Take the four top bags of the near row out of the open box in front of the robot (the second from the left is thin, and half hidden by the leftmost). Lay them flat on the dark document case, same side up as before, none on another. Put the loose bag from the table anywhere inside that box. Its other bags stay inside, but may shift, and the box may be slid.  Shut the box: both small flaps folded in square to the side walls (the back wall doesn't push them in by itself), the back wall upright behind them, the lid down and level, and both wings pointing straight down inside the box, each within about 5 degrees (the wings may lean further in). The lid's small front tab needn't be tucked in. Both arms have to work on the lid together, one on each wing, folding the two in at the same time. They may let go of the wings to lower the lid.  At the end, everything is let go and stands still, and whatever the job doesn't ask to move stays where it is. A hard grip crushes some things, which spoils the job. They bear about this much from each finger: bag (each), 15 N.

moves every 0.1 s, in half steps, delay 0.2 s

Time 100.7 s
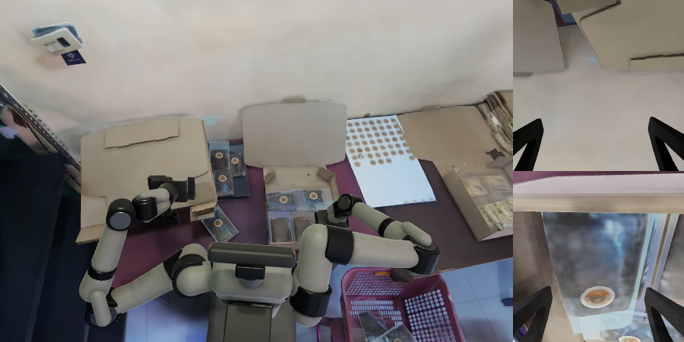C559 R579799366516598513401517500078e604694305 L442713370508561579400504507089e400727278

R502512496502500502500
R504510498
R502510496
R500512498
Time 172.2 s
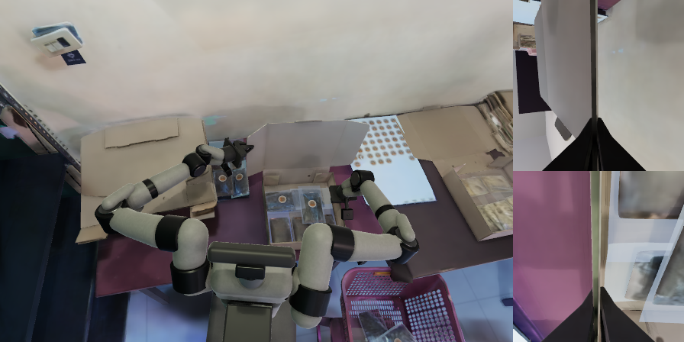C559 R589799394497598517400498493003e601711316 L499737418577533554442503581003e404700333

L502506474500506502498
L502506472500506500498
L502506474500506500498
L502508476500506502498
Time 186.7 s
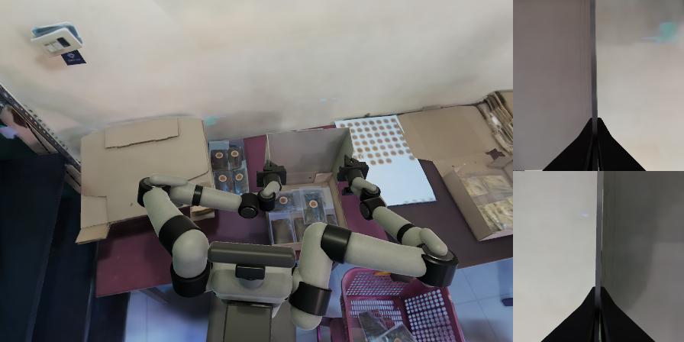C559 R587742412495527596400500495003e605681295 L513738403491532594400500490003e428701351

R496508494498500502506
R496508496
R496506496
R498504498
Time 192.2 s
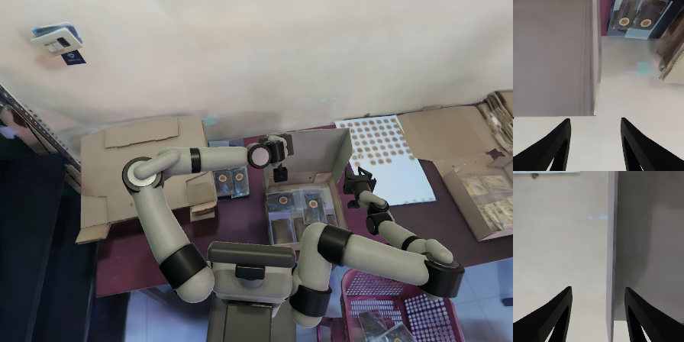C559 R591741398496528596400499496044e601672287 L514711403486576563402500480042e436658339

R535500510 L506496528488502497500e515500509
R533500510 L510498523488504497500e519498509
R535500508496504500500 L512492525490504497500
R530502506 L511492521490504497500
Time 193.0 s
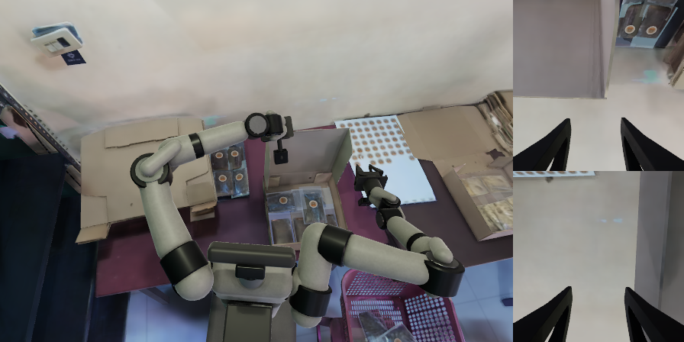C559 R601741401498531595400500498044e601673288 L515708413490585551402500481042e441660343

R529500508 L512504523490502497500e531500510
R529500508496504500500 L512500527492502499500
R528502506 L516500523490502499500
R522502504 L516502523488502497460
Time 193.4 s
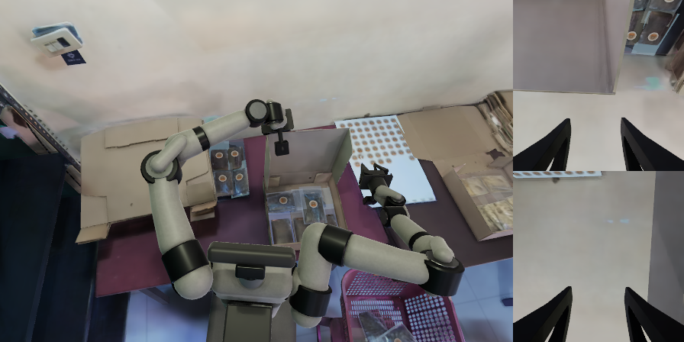C559 R606740402499532595400500499044e601673289 L516709419491589544402500480042e446661346

R518502505 L512508523488502497460
R516502505498502502500 L512506523488502497472e541506511
R518504505 L512506523488502499493e547502509
R518502505498502500500 L514502523490502499500
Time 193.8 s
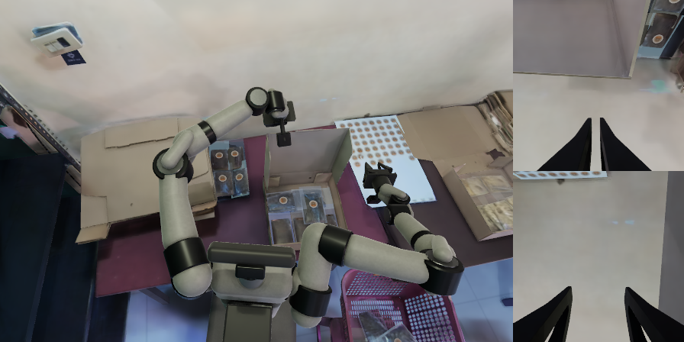C559 R610740403500533595400500500044e602674289 L518709425493592537402501481003e452664350

R518502505 L519500521490502497500
R518502503498504500500 L515504521490502499500
R512504501 L509522511492502501500
R506504502 L510528499494502500500e524500496
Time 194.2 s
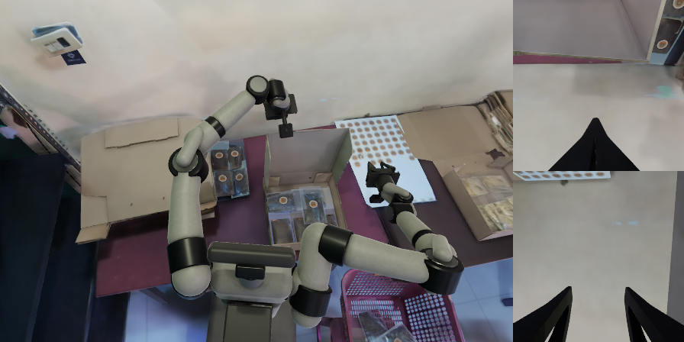C559 R612740403500533594400500501044e602674290 L520708430495595530402501481000e460666352

R506502502 L510528495496502500500e520494493
R506502502 L510520495496500498500
R506502502 L514510495
R506502502 L510514497498502498500
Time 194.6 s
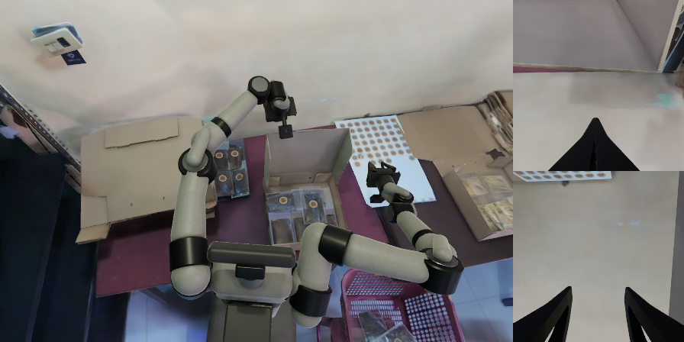C559 R612740403501534594400500501044e602674290 L520714431494596526402499481000e465667353

R506502502 L508518497496502498500
R504502500 L508518497e516498497
L506516498e516496495
L506508498498500498500
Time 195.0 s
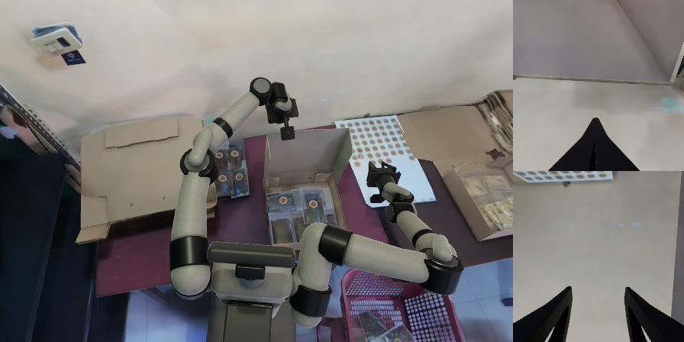C559 R613741403501534594400500502044e602674290 L522717430495597524402500481000e466668353

L510502495
L508506495
L506508496
L504510498
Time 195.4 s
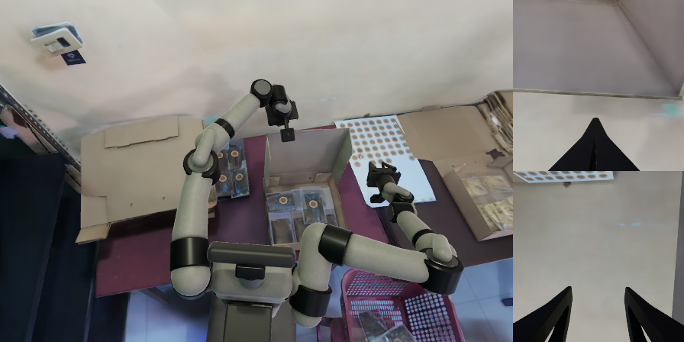C559 R613741403502534594400500502044e602674290 L522719430496597523402500481000e468668352

L502508498e512496495
L500508500498500498500e512496495
L502502500
L510504495
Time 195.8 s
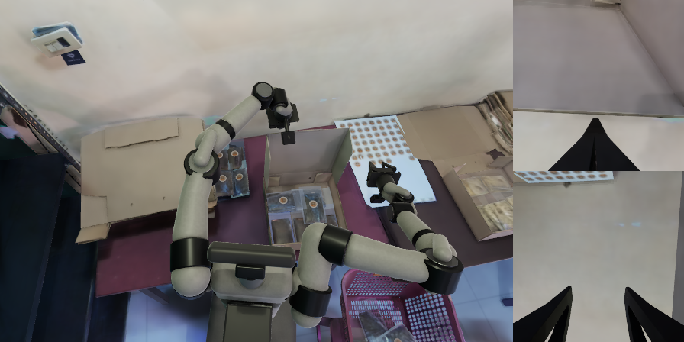C559 R613741403502534594400500502044e602674290 L522722429496598522402500481000e468668352

L508508493
L506510496
L506508498498500498500
L502506498
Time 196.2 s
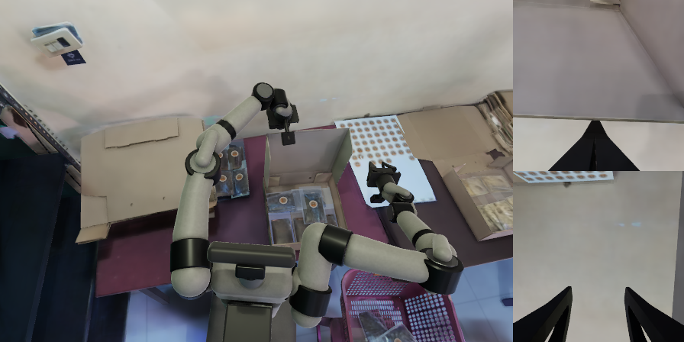C559 R613741403502534594400500502044e602674290 L523722428496598522402500482000e469668352

hold
Le508498497
Le508498497
hold
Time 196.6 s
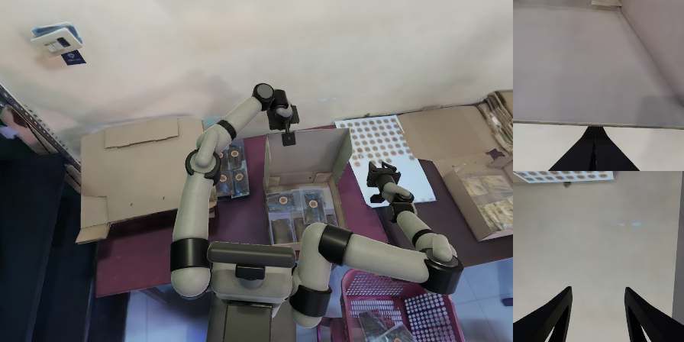C559 R613741403502534594400500502044e602674290 L523723428497598521402501481000e469668352

L506496500
L504498500
L504498500
hold
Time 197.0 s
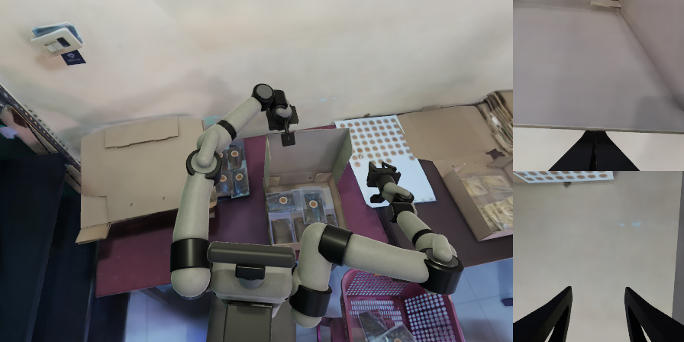C559 R613741403502534594400500502044e602674290 L523724428497598520402501481000e469668352

hold
hold
hold
L502502476496500500500
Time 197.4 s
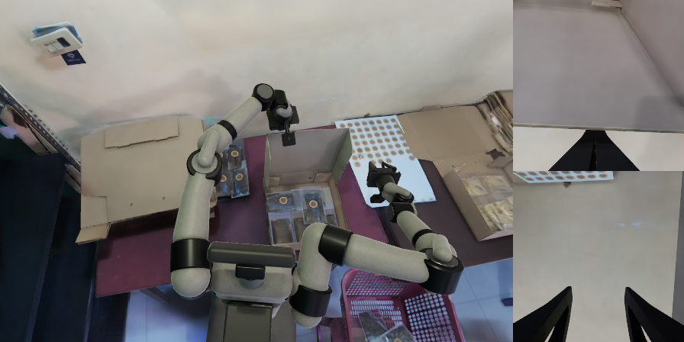C559 R613741403502534594400500502044e602674290 L523724428497598521402501481000e469668352

L507502453492500499500
L508500437488500499500
L502500436488498497500
L496502446490496499500
L498506446490496499500
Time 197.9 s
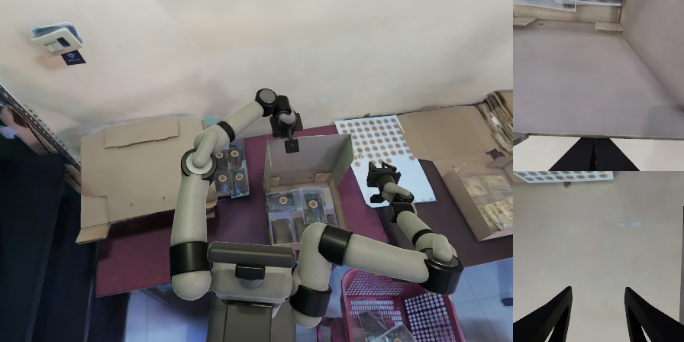C559 R613741403502534594400500502044e602674290 L526724418499599514401501483000e465665350

L500510440488498499500
L502514442488500499500
L502520444490498497500
L500526440488496497500
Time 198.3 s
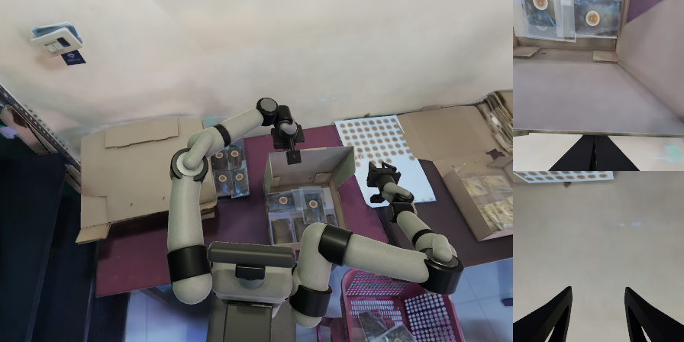C559 R613741403502534594400500502044e602674290 L528726405499600506401500483000e460661347

L500528442486498499500e472502500
L500530446490498499500e474506502
L500538444490496499500
L500540446490496499500
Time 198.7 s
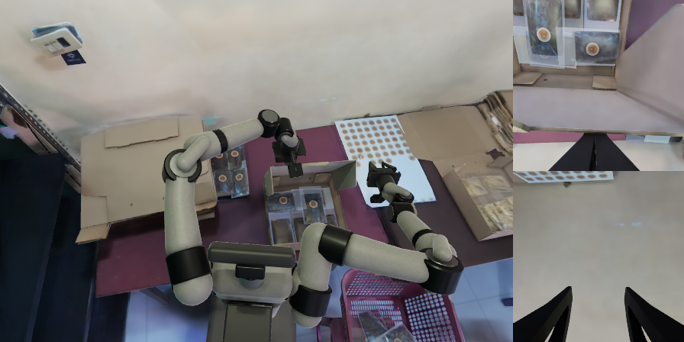C559 R613741403502534594400500502044e602674290 L529731393501600498401501483000e457660346

L500542448494498498500
L500546448
L499544450498498500500
L501546456e488514507
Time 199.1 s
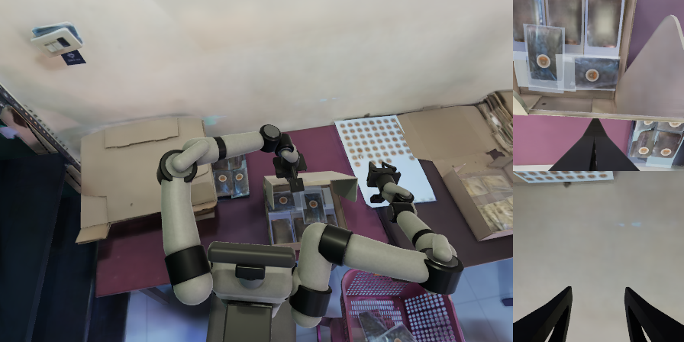C559 R613741403502534594400500502044e602674290 L530739381502600492402501482000e454660345

L501552460e491518511
L499552462
L498554466
L504558464
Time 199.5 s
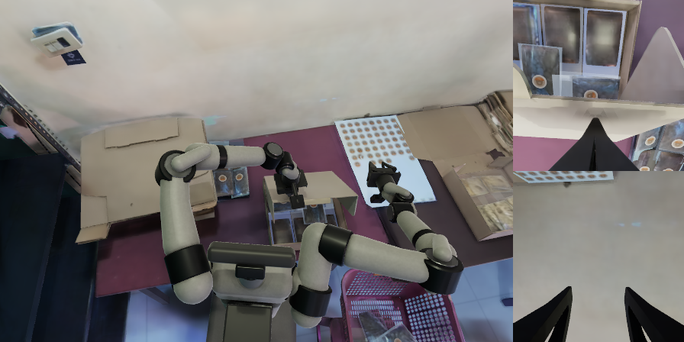C559 R613741403502534594400500502044e602674290 L531749372503600492402501481000e453662346

L502550466
L502552470
L502560474e506538524
L500556472e502538522
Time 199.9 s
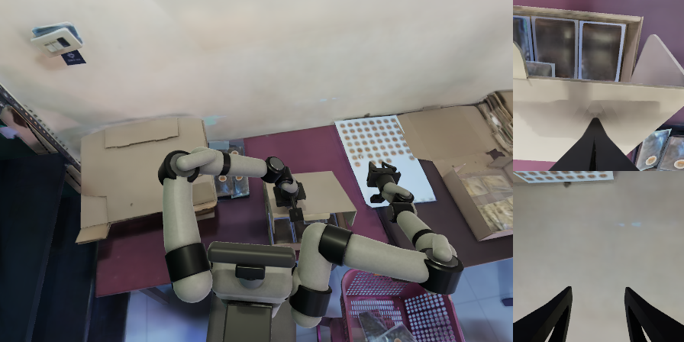C559 R613741403502534594400500502044e602674290 L531759366503600492402501481000e454664348

L502558472
L503566480
L500562478
L501556482
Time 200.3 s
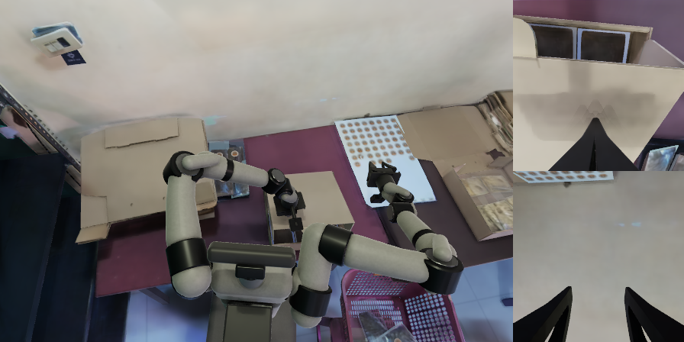C559 R613741403502534594400500502044e602674290 L532770362503600492402501481000e456670351

L503550488
L499548488e503540516
L499536490e499534512
L500530494
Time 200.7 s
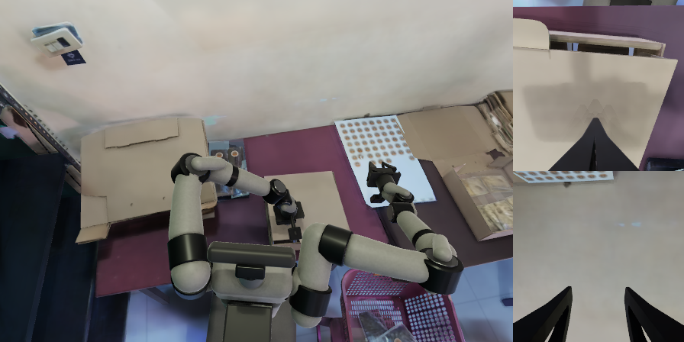C559 R613741403502534594400500502044e602674290 L532781358503600492402501481000e459676354

L498526496
L498524498
L500518500
L498516500
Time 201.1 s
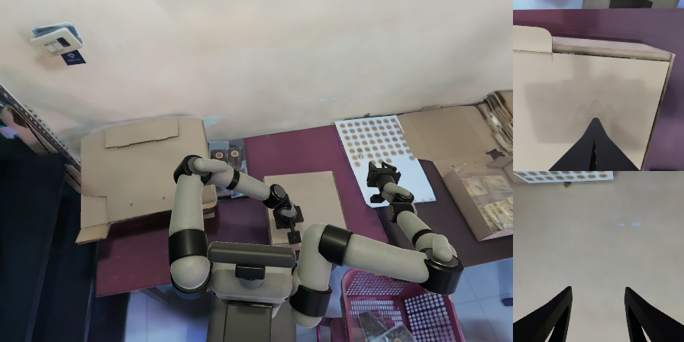C559 R613741403502534594400500502044e602674290 L532786357502600491402501481000e459681356

L498518500
L498518500
L498518500
L498512500
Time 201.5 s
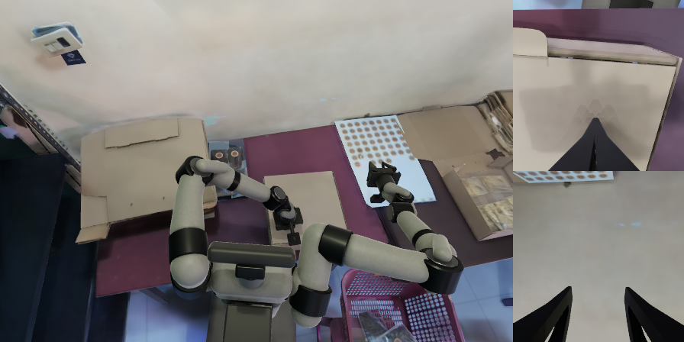C559 R613741403502534594400500502044e602674290 L532789357502600491402501481000e460683356

L498506500
hold
hold
hold
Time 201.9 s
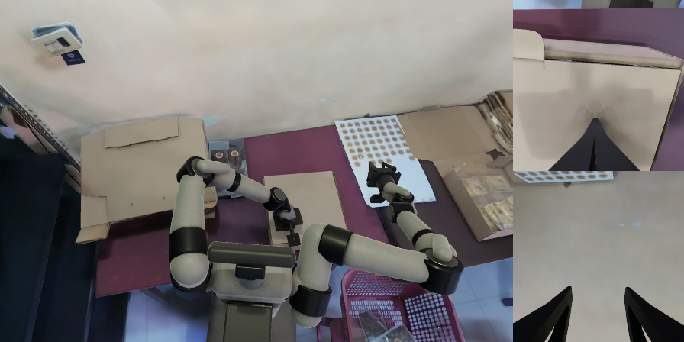C559 R613741403502534594400500502044e602674290 L532790357502600491402501481000e460684356

hold
hold
hold
L496480500
L494458498
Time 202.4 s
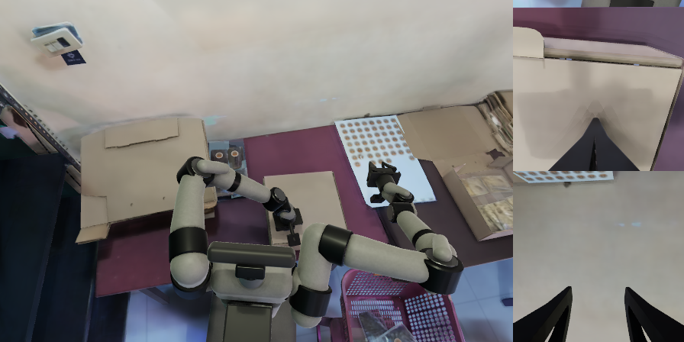C559 R613741403502534594400500502044e602674290 L532790357502600492402501481000e460684356

L478426502500500500514
L462406507500498500509
L432412509500498502526
L413422512500498502519e404444452
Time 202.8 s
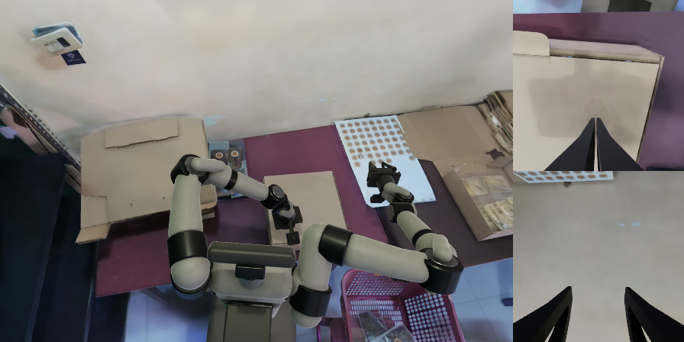C559 R613741403502534594400500502044e602674290 L530781356503600492402501482005e456678354

L405428511500498502532e398454443
L407430512500498500522
L423440511502498500523
L437452510502498500513
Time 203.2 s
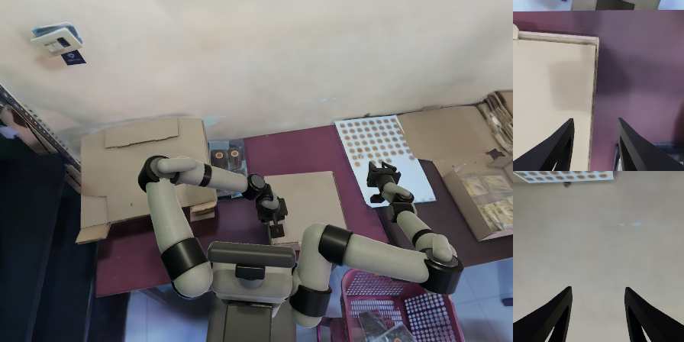C559 R613741403502534594400500502044e602674290 L514766356502600490402500482041e440667345

L464474502500500500507
L484490499
L496498496
L498498496
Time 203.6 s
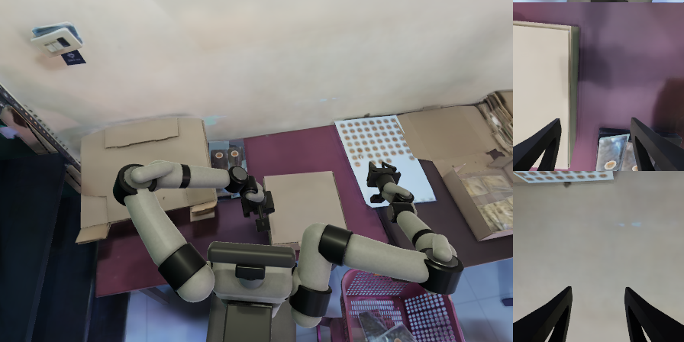C559 R613741403502534594400500502044e602674290 L504759358503600492402502481059e430661336

L498498496
L498498496
hold
hold
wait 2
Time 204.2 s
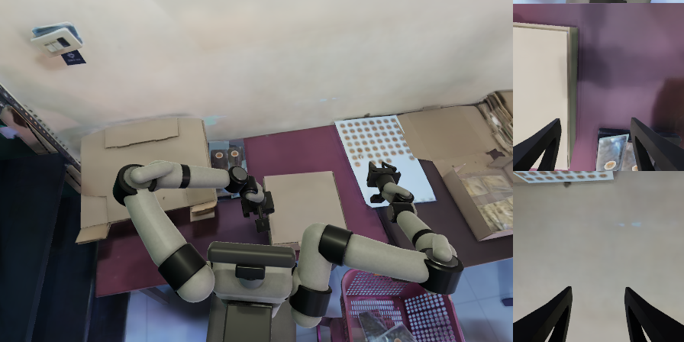C559 R613741403502534594400500502044e602674290 L504758358503600491402501481059e430661335

hold
hold
hold
hold
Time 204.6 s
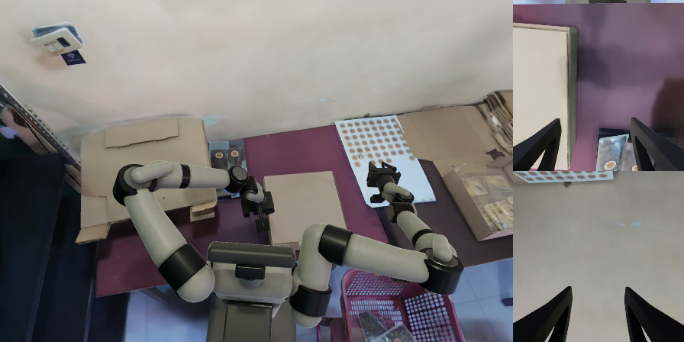C559 R613741403502534594400500502044e602674290 L504758358503600491402501481059e430661335

hold
hold
hold
hold
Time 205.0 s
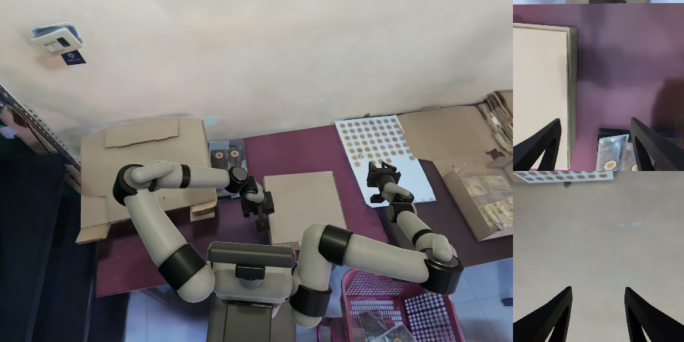C559 R613741403502534594400500502044e602674290 L504758358503600491402501481059e430661335

hold
hold
hold
hold
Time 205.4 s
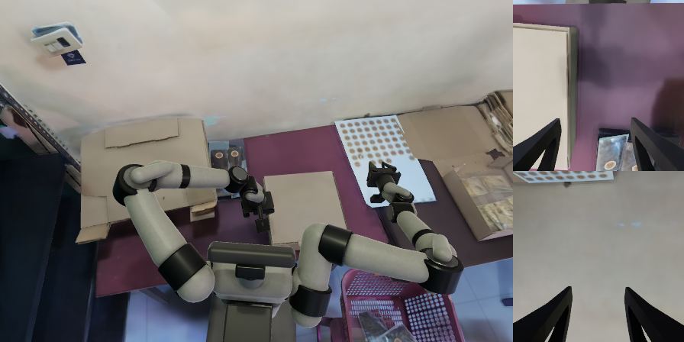C559 R613741403502534594400500502044e602674290 L504758358503600491402501481059e430661335

done
